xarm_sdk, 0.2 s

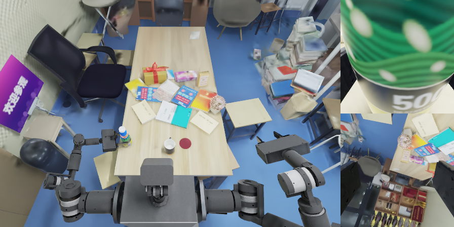R 230 -472 552, 76 -5 -65, -17 95 -27, 67. L 476 277 70, 25 -92 -31, -96 -26 0, 67. Camera -157 -41 1295, 57 -1 -82, -1 -100 0
right.set_servo_cartesian([230.0, -471.9, 552.0, -157.7, 45.2, -153.6])
right.set_gripper_position(665)
left.set_servo_cartesian([476.2, 276.6, 70.2, 179.9, -71.9, -74.5])
left.set_gripper_position(662)

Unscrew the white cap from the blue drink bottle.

right.set_servo_cartesian([283.1, -441.5, 569.7, -164.4, 43.8, -164.3])
right.set_gripper_position(650)
left.set_servo_cartesian([476.1, 276.5, 70.3, 180.0, -71.9, -74.7])
left.set_gripper_position(254)
